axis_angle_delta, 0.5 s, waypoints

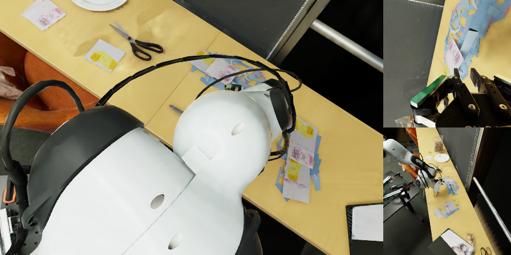R 552 -440 77, 81 -9 -58, -57 7 -82, 29. Camera 156 -197 852, 34 -16 -93, -5 -99 15

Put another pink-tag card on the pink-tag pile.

position: 3.2 -0.4 -4.2; rotation: 0.56 -0.81 -0.18 0.3; gripper: 2.9
